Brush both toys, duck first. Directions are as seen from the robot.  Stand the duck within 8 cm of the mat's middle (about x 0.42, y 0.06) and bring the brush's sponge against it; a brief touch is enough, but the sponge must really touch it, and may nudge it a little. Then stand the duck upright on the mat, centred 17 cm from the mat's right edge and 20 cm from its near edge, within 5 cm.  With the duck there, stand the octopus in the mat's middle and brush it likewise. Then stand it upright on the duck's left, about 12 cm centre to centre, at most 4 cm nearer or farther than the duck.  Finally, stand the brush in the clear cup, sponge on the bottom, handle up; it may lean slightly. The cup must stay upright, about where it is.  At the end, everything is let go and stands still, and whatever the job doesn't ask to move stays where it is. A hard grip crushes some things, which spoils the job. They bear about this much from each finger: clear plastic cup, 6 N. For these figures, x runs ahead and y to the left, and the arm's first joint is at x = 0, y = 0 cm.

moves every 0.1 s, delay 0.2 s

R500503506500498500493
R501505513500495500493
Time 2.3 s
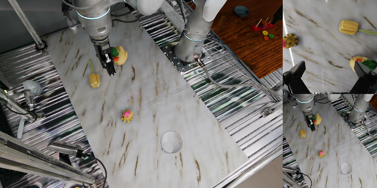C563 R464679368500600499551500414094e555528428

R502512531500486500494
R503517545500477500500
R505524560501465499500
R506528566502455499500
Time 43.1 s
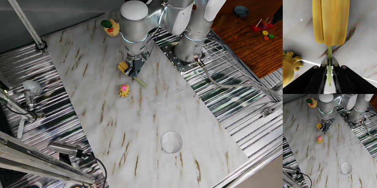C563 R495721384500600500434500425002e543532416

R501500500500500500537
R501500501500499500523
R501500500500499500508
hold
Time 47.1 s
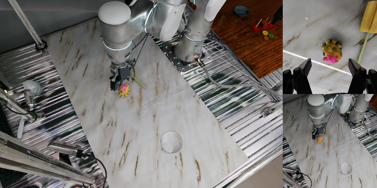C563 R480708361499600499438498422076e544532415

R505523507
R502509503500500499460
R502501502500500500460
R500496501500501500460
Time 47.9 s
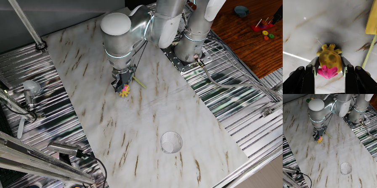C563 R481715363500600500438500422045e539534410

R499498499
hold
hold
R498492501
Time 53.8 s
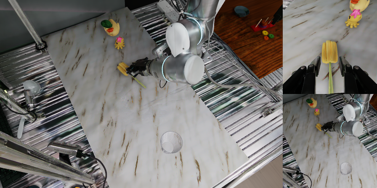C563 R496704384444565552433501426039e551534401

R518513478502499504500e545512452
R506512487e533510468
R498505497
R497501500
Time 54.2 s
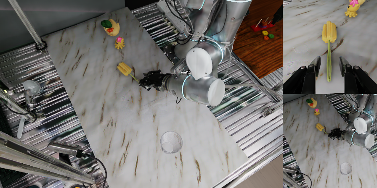C563 R503709376441562552434500425039e560538385

hold
R501501499
R502501498
R502501498
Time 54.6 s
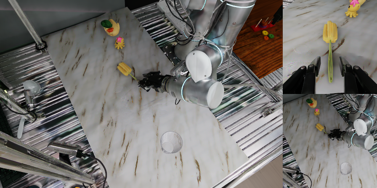C563 R502709377441561553433500425039e563539382

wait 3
R496506503
R492512507
R484519517
R478524524
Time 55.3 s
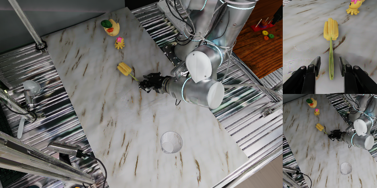C563 R502713376441563551434499425039e567542377

R479518525
R482510524502502502500
R490504512501501501460
R494499507501500501460
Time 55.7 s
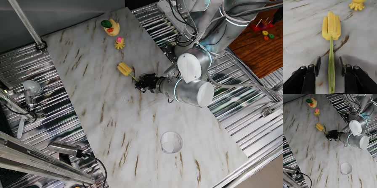C563 R497720381441563551434500425039e575547369

R498498503501500500462e515504495
R499499502501500500480e519506494
R498498502
R498498503
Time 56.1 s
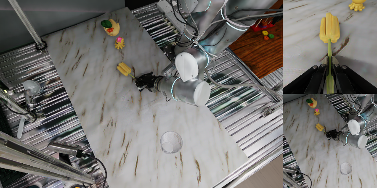C563 R496720382441562552434500425003e579549366

R499494502e517500501
R500489500e521497505
R499479499
R500471500
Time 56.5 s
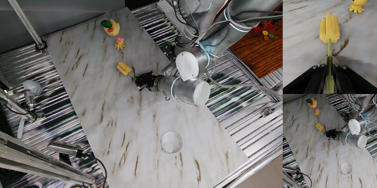C563 R495718383441561553434501425003e582548368

R501477499
R502486497e511490515
R502494499e513498505
R501497499
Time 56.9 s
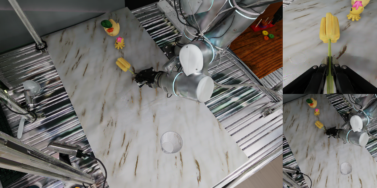C563 R495710383441561553434501425003e584543375

hold
hold
hold
hold
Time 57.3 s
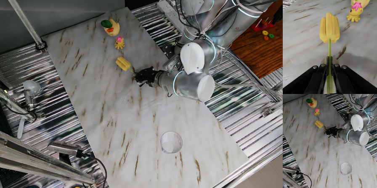C563 R495709383441561553434500425003e585542376

hold
hold
hold
hold
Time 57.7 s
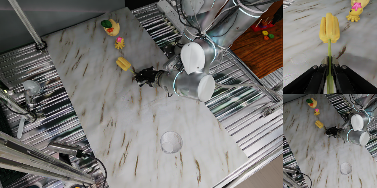C563 R495709383441561553434500425003e586542377

R502497495499500499497
R504494490498500498497
R510484474494500494497
R515477460491500491497
R521471444484500486497
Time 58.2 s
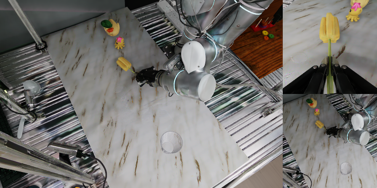C563 R498705379445566551434502425003e581537387

R523466437480500482497
R524462436477502478497
R522461438475502476497
R521460437473502475497
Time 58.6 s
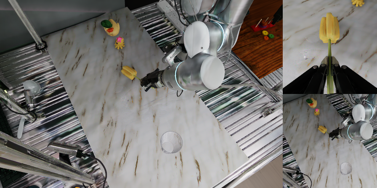C563 R507695360462586535435503424002e569528410

R520459438473503474497
R518458439473503473497
R516456437473503473497e488502525
R515455438474504474497e493501509
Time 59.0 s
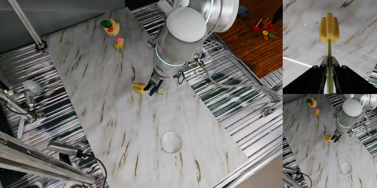C563 R518681338500600502436502423002e557526432

R511454439476504476497
R511454439478503478500
R509456440480504480500
R508459442484503483500
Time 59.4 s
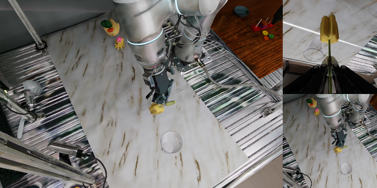C563 R530666315537588470436501423000e554527433

R508463445487503486500e520497451
R502482453492503493500e545498431
R496502464497503499500
R493516482
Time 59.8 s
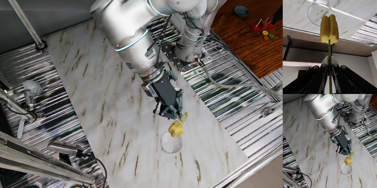C563 R539652294554569453434500425000e559527419

R496516495e540512447
R494508500e531509463
R488503500e518505481
R489498499
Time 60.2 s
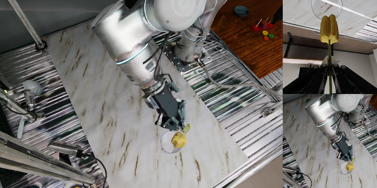C563 R540658289554570454434501424000e571529401

R496498499
hold
hold
hold
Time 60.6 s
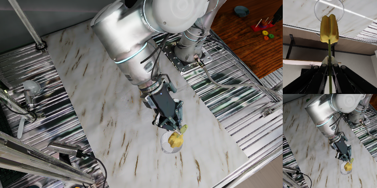C563 R537657289553571453433500426000e575530397

hold
R498505501
R497511502
R495526504
R494537505
R496547506
R498550505
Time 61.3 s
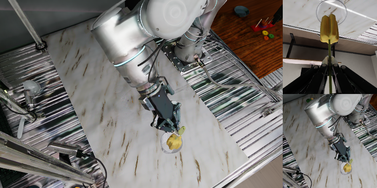C563 R536665289553570452434498425000e577534389

R501549505
R501547506e494520470
R500536506e492514479
R501526504
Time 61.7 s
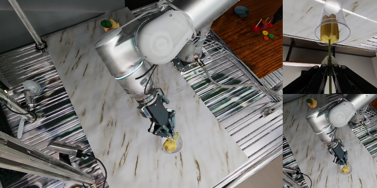C563 R535682289552570452433498425000e578541375

R501518502
R501515502
R500512501
R500511501
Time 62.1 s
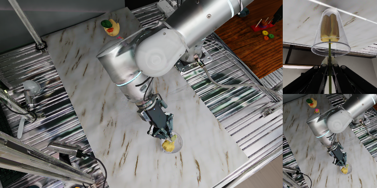C563 R535690290552571452433499426000e577545369

R500506501500500500530
R500503501500500500530
R500501501500500500528
R500501501500500499514
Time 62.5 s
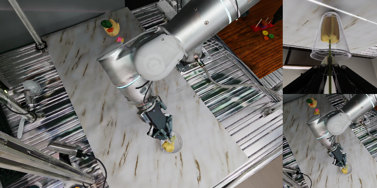C563 R535692290552571453433499425016e577547367

hold
hold
hold
R497496503
